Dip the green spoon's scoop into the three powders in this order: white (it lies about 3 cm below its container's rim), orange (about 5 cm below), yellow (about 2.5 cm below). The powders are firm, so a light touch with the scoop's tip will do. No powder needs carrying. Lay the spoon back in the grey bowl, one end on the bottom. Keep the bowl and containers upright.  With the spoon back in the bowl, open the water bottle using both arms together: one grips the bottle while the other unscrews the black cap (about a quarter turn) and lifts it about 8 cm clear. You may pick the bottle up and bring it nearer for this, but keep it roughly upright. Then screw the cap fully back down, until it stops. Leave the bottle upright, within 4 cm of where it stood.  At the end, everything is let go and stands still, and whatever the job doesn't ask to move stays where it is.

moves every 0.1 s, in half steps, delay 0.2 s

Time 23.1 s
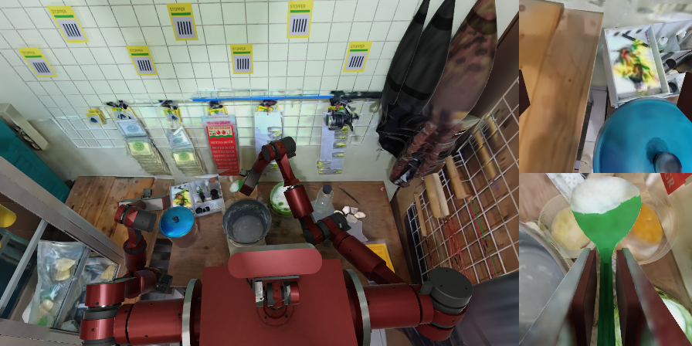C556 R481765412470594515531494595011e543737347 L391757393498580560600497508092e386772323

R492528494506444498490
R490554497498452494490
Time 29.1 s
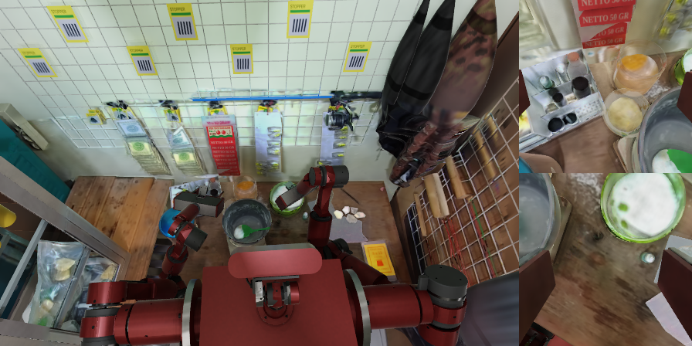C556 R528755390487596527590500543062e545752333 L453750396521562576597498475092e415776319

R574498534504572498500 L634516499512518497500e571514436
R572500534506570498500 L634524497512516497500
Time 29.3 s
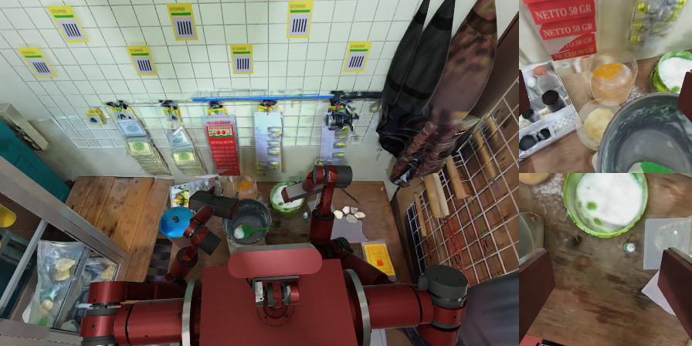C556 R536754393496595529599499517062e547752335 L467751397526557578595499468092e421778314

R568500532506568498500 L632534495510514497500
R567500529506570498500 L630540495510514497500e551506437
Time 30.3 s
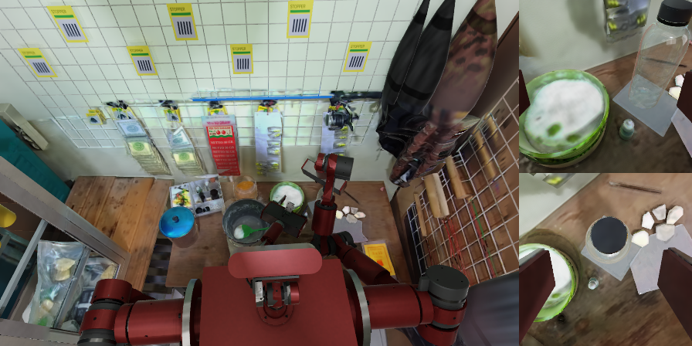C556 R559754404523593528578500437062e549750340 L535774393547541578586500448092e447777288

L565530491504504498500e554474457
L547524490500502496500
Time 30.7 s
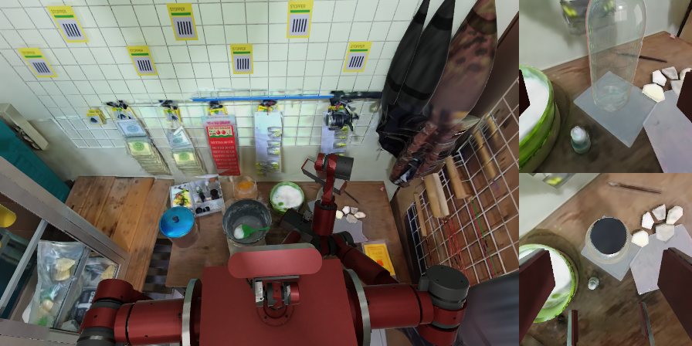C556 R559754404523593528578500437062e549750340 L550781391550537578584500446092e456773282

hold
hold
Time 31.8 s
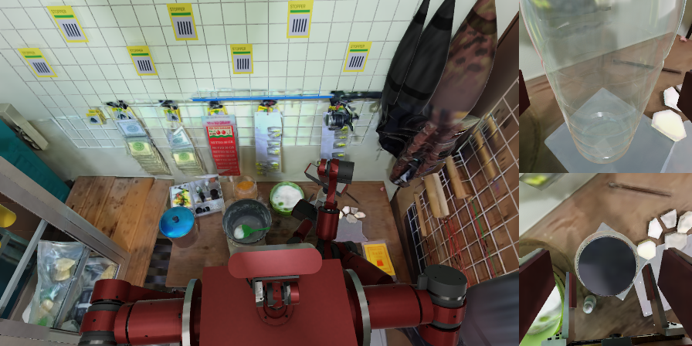C556 R564769409523593529578500438062e553757335 L563791408550538578584500446092e466762299

R502506500500500500460 L504496506502500500460e495498516
R500500500500500500461 L500500500500500500460
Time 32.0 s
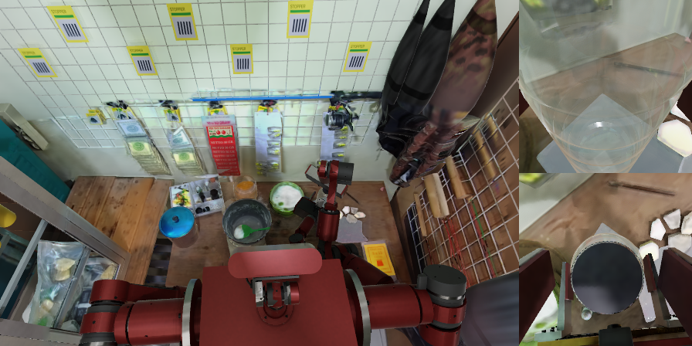C556 R565772409524593529578500437039e554758334 L564792411550537578584501446068e467760303

R500500500500500500462 L500500500500500502460
R500500500500500500462 L500500500500500500460
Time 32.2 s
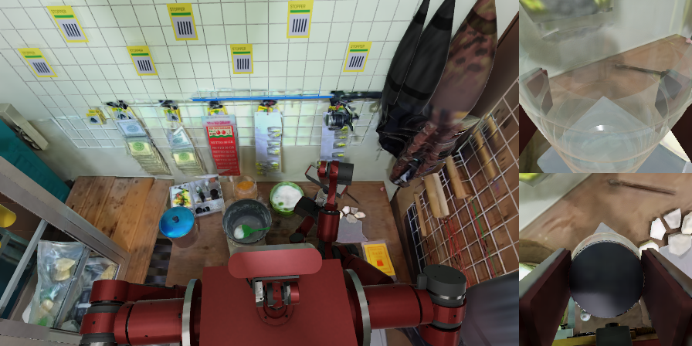C556 R565772409523593529578500438039e554758334 L564792411550537578584501446064e466760304

R500500500500500500462 L500500500500500500460
hold
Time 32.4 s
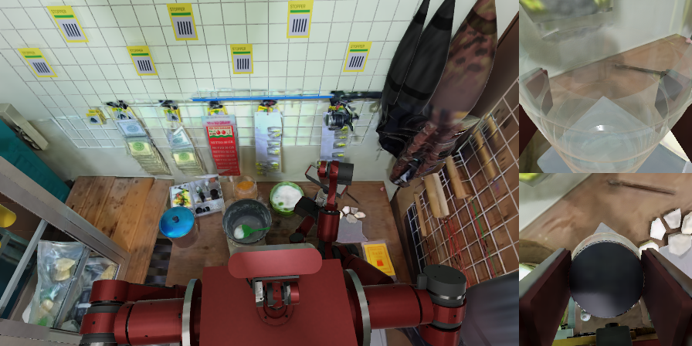C556 R565772410524593529578500438039e554758334 L564792411550537578584501446063e466760304

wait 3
R500500500500480500490
R498500502500460500490
R500500502500438500490
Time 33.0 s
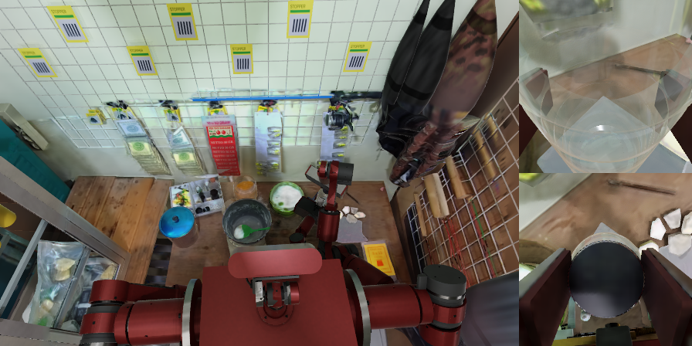C556 R565772410522593530582499442039e555759333 L564792411550537578584500446063e466760304

R498498500500422500490
R500500500500416502490
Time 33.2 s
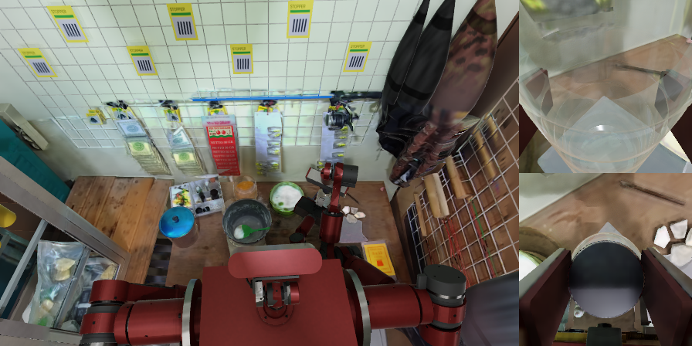C556 R564772410514593534593499463039e558761333 L564791411550537578584500446063e466760304

R500500500500414502490
R500498500502416500490
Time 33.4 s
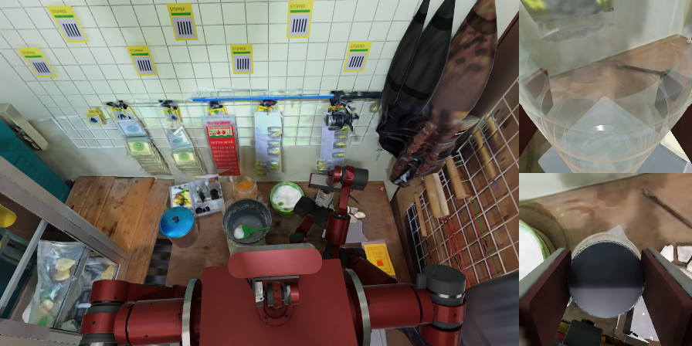C556 R564771410503593537600500494039e564764334 L564792411550537578584500446063e466760304

R500498500502416500490
R500498500500418502490
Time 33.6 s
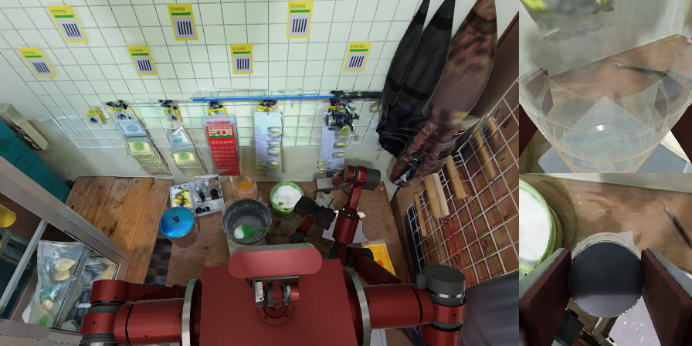C556 R564771410491593536596499527039e570765336 L564792411550537578584500446063e466760304

R502496500500422502490
R502492500500438500490
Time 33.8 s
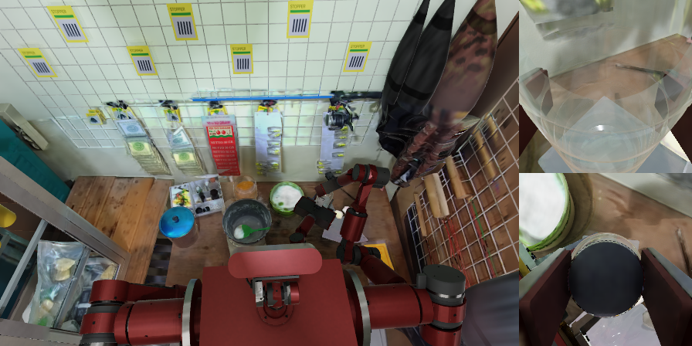C556 R564771410479593532583500555039e577765339 L564792411550537578584501446063e466760304

R502492500500452500490
R502476500500474500490e529482529
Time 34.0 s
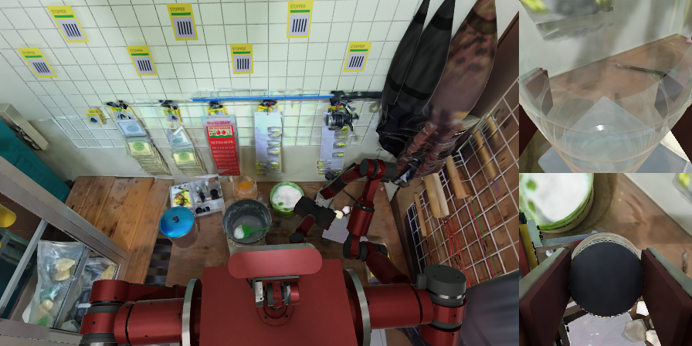C556 R564771410472592526567500574039e582764343 L564792411550537578584501446063e466760304

R502460500e514478531
R502436502
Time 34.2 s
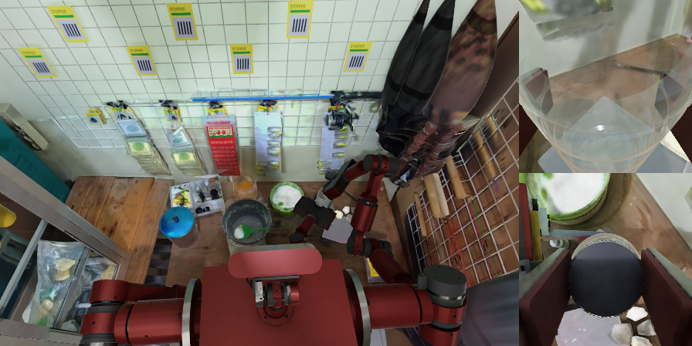C556 R564769409469593521558501581039e585762346 L564792411550537578584501446063e466760304

R500420502
R500422502
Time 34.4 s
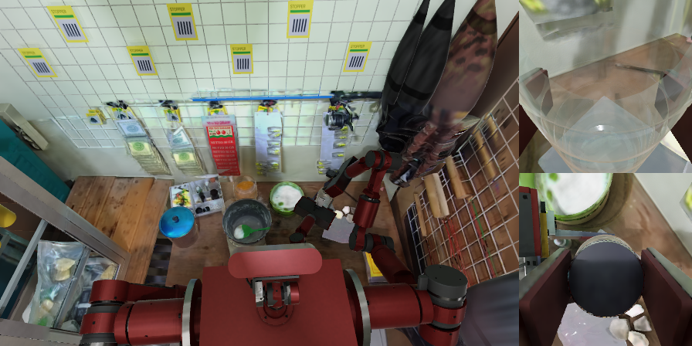C556 R564763409469593521558501581039e586758350 L564792411550537578584501446063e466760304

R500434502
R500458502
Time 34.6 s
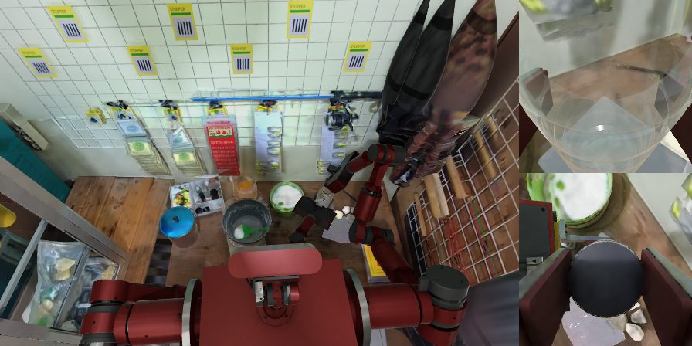C556 R564755410469593521558500582039e585754354 L564792411550537578584501446063e466760304

R500476500
R500490500
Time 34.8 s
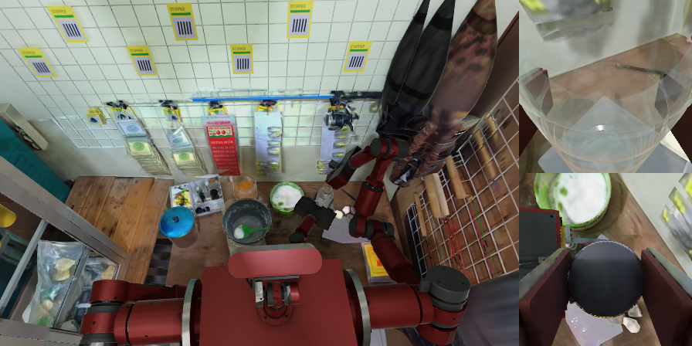C556 R564749410469592523558499581039e585751357 L564792411550537578584501446063e466760304

R500498500
hold
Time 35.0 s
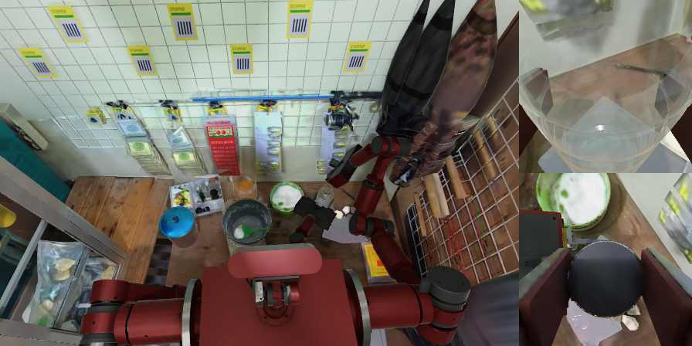C556 R564748410469593522558500581039e585750358 L564792411550537578584501446063e466760304

hold
R498514500
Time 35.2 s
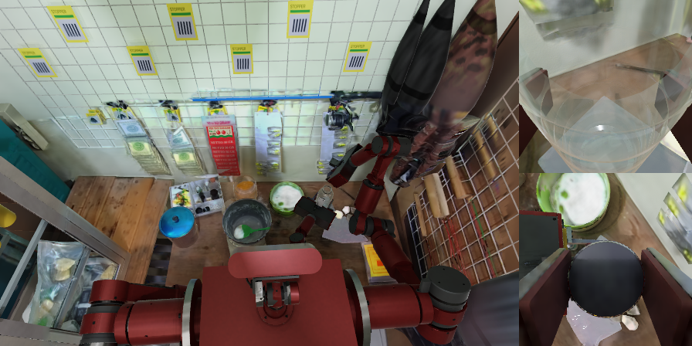C556 R564748410469593522558500581039e585750358 L564792411550537578584501446063e466760304

R496530500
R496556498
R498576498
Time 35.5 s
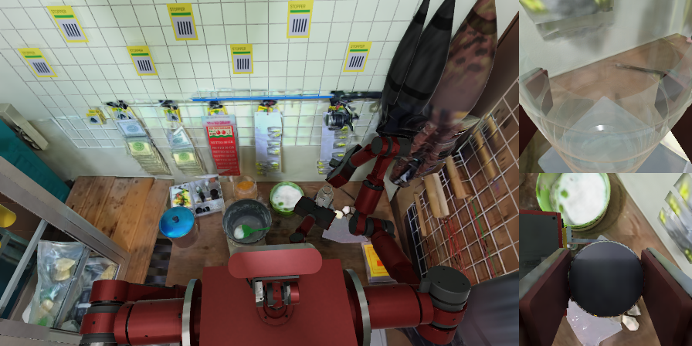C556 R564751410469593522558500581039e585752356 L564792411550537578584501446063e466760304

R500572498
R500560498
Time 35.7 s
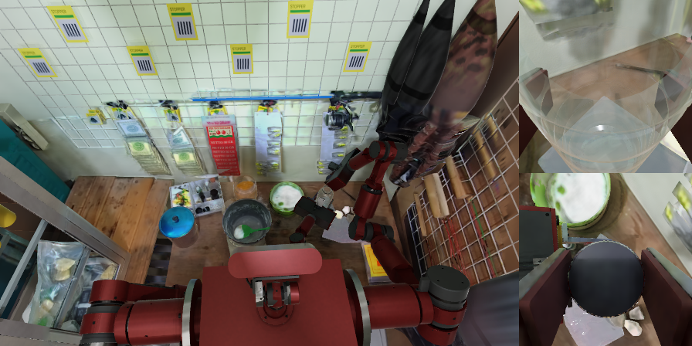C556 R564759410469593522559500581039e585756352 L564792411550537578584501446063e466760304

R500540498
R500526500
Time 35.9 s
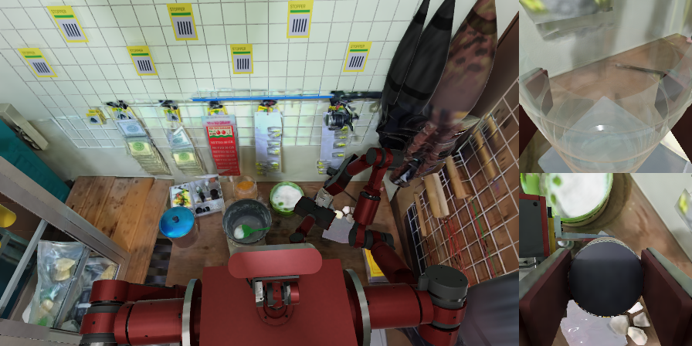C556 R564765410469593522559500581039e585760348 L564792411550537578584501446063e466760304

R500520500
R500518500
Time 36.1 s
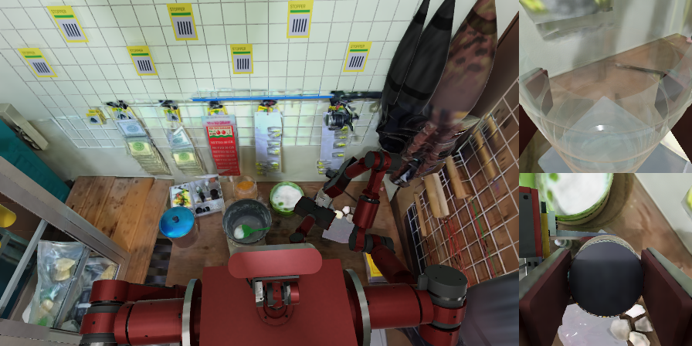C556 R564768410469593522559500581039e586762346 L564792411550537578584501446063e466760304

R500512500500512498490
R500508500500524498490
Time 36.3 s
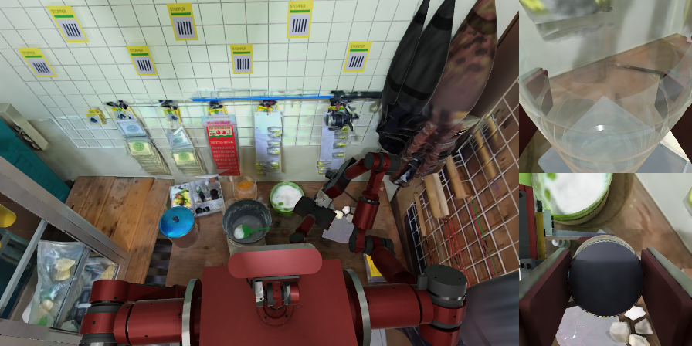C556 R563769410469592522558500581039e586763345 L564792411550537578584501446063e466760304

R502506500502544500490
R502508502502558500490
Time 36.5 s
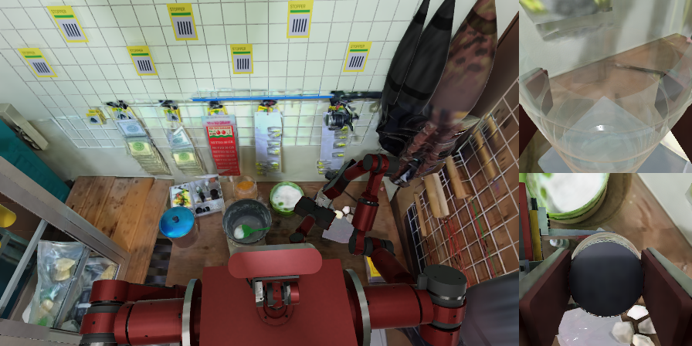C556 R564771410472593524565500576039e584764343 L564792411550537578584501446063e466760304

R502506502500572500490
R502502500500584500490
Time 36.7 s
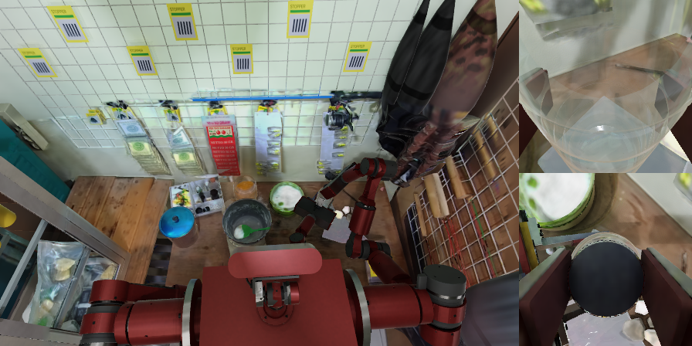C556 R564772410478593530580500559039e580765340 L564792411550537578584501446063e466760304

R502500500500586500490e447500475
R502500500500586500490e449492481
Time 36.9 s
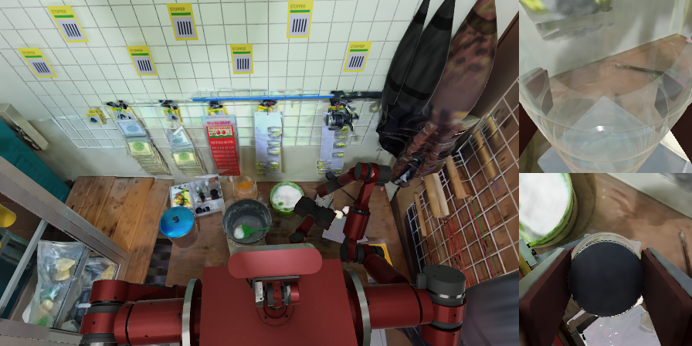C556 R564772410488593535595500531039e574765337 L564792411550537578584501446063e466760304

R502500500500586498490
R500498498500584498490
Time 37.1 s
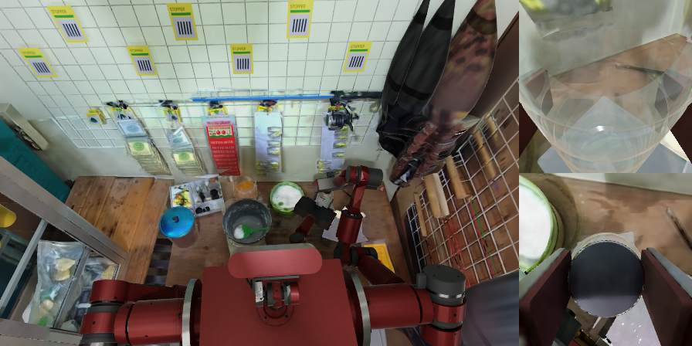C556 R565772410500593537600501498039e568765335 L564792411550537578584501446063e466760304

R500498498500574498490
R500498498500566500490
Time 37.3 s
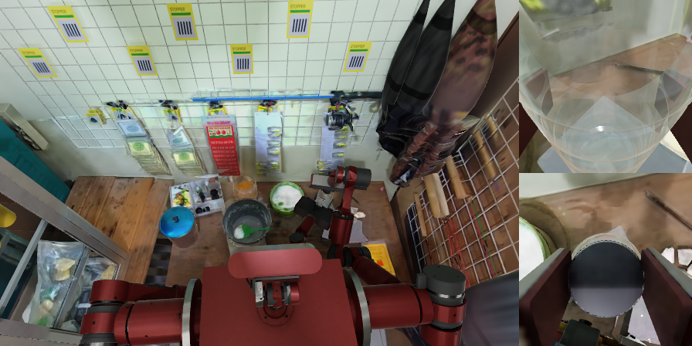C556 R565772410513593535594500466039e562763334 L564792411550537578584501446063e466760304

R500500500500550500490
R500500500500536500490
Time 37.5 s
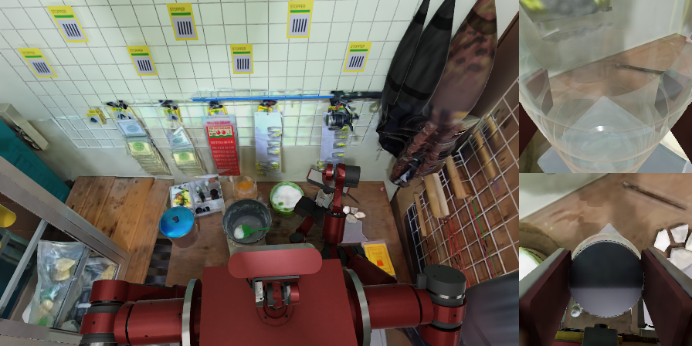C556 R565772410521593531582500443039e558760334 L564792411550537578584501446063e466760304

R500498500500518500490
R500498500502508500490
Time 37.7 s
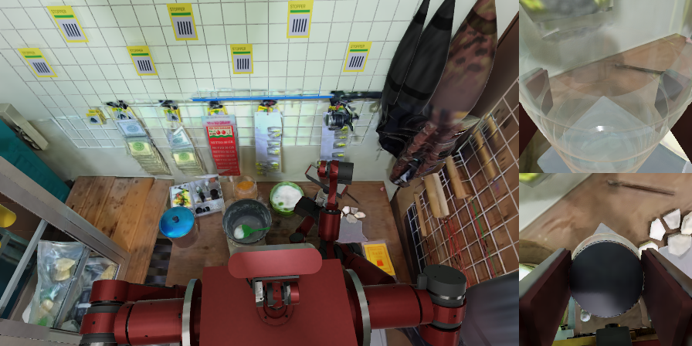C556 R565772410525593527575499434039e555758335 L564792411550537578584501446063e466760304

hold
hold
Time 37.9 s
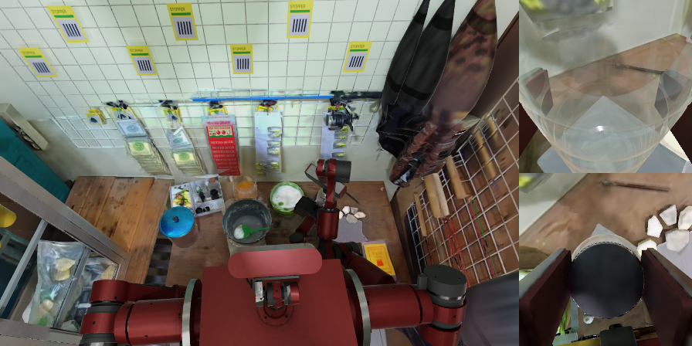C556 R565772410526593527574499432039e555758335 L564792411550537578584501446063e466760304

R500500500500502502528 L500500500500500500529
R500500500500502502528 L500500500500500500529
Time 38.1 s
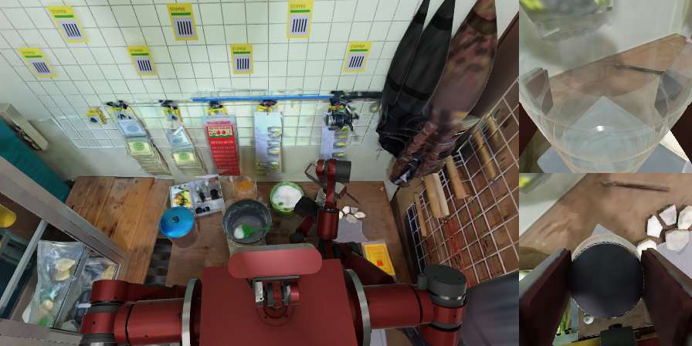C556 R565772410526593527573499432039e555758335 L564792411550537578584501446063e466760304

R500500500500500500520 L500500500500500500519
hold
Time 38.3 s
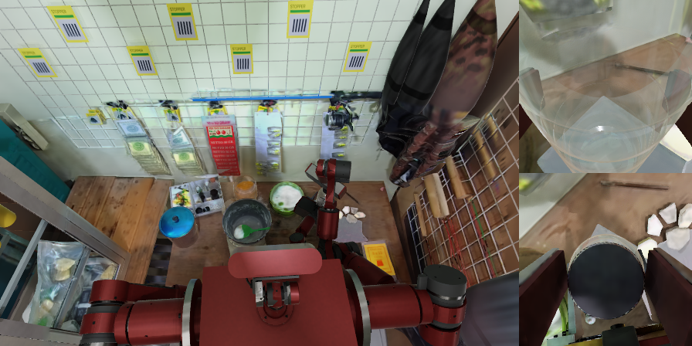C556 R565772410526593527572500430066e555758335 L565792411550537578584501446092e466760304

hold
hold
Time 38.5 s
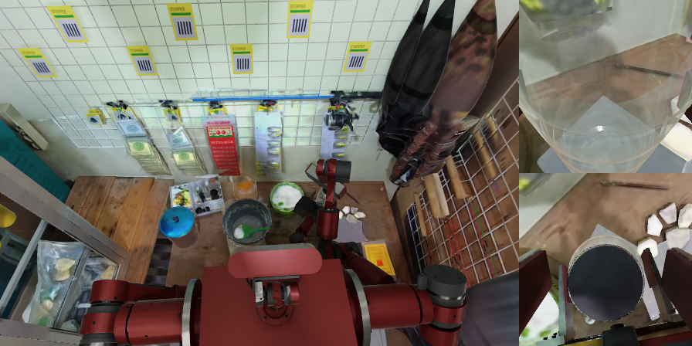C556 R565772410526593527572500431066e555758335 L565792411550537578584501446092e466760303

R494480494 L485490479
R487460487 L470480456
R483444485 L461478436
R483438483 L458476428
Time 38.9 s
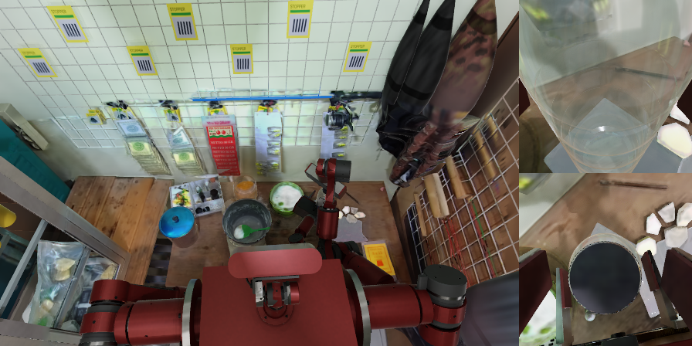C556 R564768408526593526572500431066e554756336 L562788407550536579584502446092e465763297

R487450487 L467482440
R488464491 L474490457
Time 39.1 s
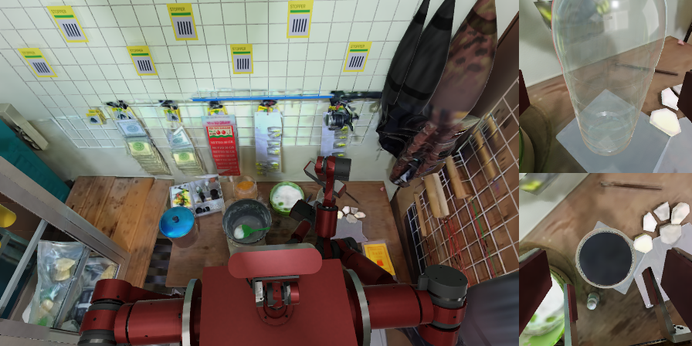C556 R563762407526593526572499431066e552753338 L557785400550537579584501446092e463767289

R494482496 L487496479
R498494498 L496500492
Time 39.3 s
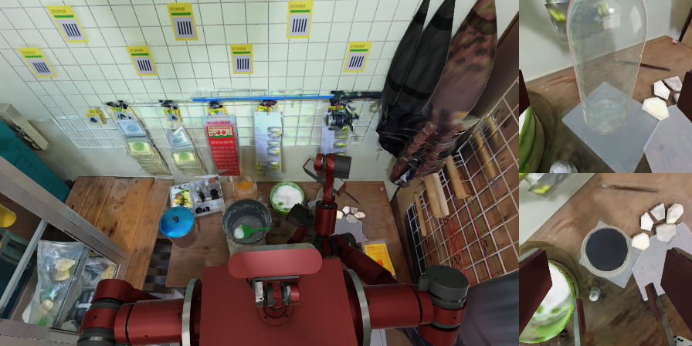C556 R561758406526593526572500431066e551751340 L554783396550537578584501446092e461769285

hold
hold
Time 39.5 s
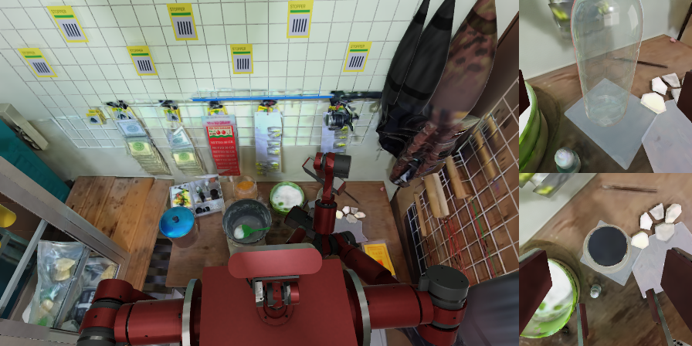C556 R561757406526593527572500431066e551751340 L553783395550537578584501446092e461770283

hold
hold
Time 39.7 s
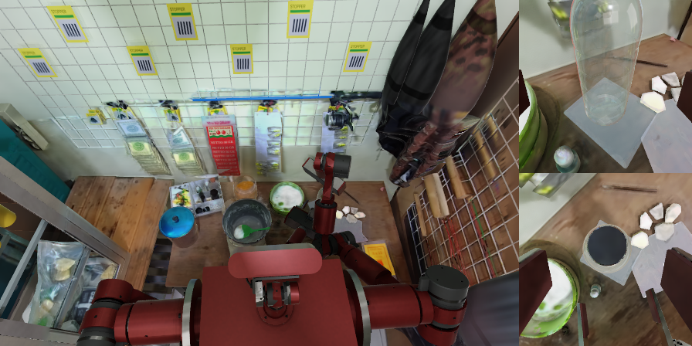C556 R561757406526593527572500431066e551751340 L554783395550537578584501446092e461770283

hold
hold
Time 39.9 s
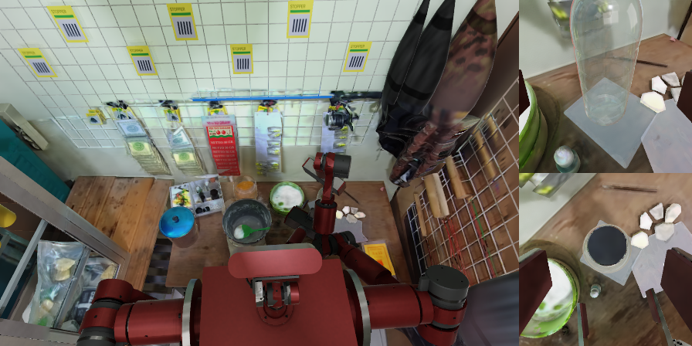C556 R561757406526593527572500431066e551751340 L554783395550537578584501446092e461770283

hold
hold
